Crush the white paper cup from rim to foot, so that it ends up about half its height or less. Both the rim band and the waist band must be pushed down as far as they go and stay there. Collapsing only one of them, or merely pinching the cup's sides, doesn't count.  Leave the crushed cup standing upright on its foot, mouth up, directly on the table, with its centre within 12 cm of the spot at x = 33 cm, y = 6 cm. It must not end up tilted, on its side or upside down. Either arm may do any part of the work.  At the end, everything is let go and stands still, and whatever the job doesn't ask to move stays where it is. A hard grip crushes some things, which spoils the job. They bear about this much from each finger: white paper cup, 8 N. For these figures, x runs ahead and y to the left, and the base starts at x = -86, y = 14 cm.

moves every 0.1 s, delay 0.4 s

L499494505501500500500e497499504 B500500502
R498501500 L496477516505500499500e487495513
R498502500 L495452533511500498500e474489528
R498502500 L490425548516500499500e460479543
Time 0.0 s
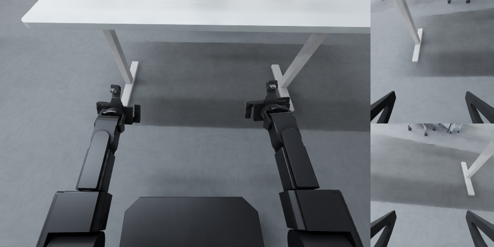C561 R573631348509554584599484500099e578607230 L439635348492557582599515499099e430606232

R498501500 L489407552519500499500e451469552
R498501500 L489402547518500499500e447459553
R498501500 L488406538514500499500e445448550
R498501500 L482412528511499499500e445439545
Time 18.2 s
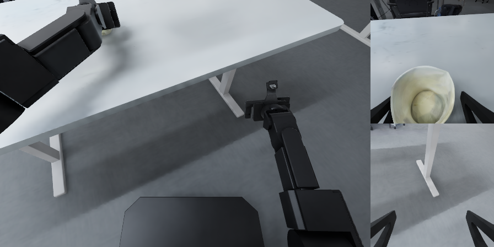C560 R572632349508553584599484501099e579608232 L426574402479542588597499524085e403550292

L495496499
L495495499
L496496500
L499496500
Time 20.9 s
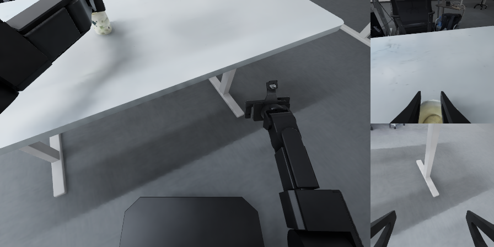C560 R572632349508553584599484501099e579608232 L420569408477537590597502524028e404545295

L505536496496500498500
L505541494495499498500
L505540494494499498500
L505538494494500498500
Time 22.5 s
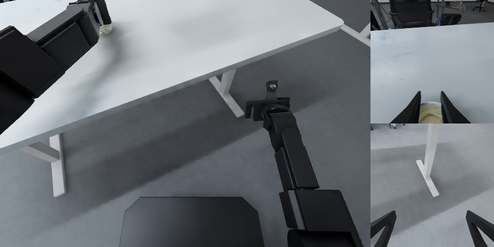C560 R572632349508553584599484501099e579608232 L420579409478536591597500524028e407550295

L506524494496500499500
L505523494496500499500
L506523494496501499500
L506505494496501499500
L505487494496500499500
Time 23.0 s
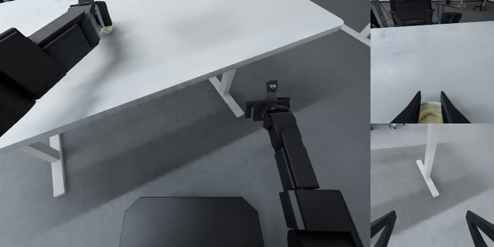C560 R572632349508553584599484501099e579608232 L421580409478536590597500524028e407550295

L507477488
L507469484
L509465478503502500540
L512469474503503500540
L514475475503503501540
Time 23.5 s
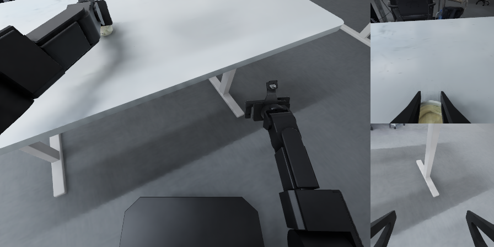C560 R572632349508553584599484501099e579608232 L422580406477543587597500526028e405549294

L511486484502503501538
L511493486501503500526
L506495484500501500510
L505495484
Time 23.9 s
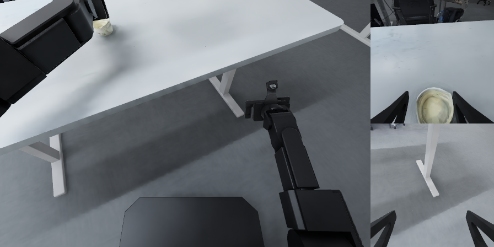C560 R572632349508553584599484501099e579608232 L423570398476542588597500526068e399547291

L505495487
L505496489
L503497491
L502498491
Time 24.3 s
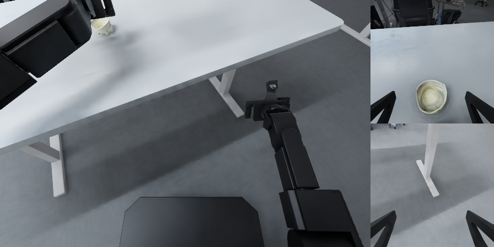C560 R572632349508553584599484501099e579608232 L426566391478541588597499525099e396546288

L502499491
L503499491
L502499493
L501499495
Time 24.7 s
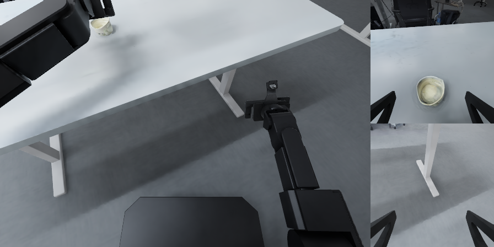C560 R572632349508553584599484501099e579608232 L427564388478541588597499524099e395546287

L500500497
L499501498
L499501498
L499501498
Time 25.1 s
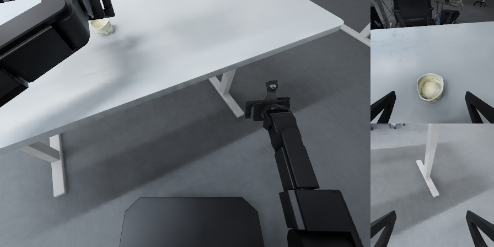C560 R572632349508553584599484501099e579608232 L428564386478541589597499524099e394546287

hold
hold
hold
hold
hold
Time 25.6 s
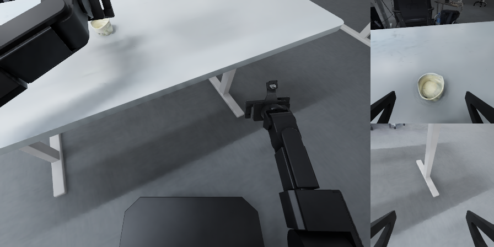C560 R572632349508553584599484501099e579608232 L427564386478541589597500524099e393546286

hold
hold
hold
hold
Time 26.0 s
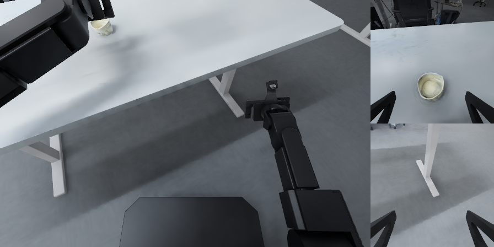C560 R572632349508553584599484501099e579608232 L428564386478541589597500524099e393546286

hold
hold
hold
hold
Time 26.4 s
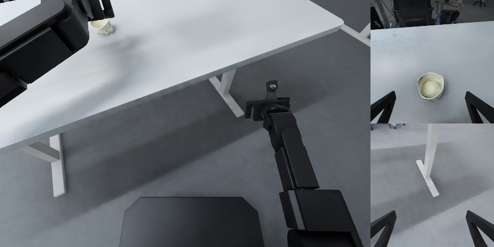C560 R572632349508553584599484501099e579608232 L428564386478541589597500524099e393546286

hold
hold
hold
hold
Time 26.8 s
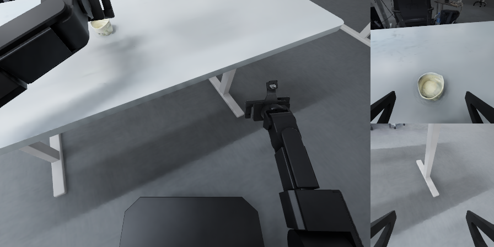C560 R572632349508553584599484501099e579608232 L428564386478541589597500524099e393546286

done
